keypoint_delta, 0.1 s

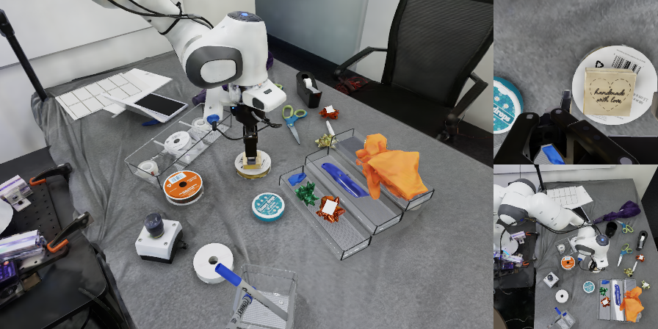R -16 550 647, 0 100 -2, -1 1 100, 80. Camera 612, -3 67 74, 100 5 0

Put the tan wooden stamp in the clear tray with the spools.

R504512500500503501500498510
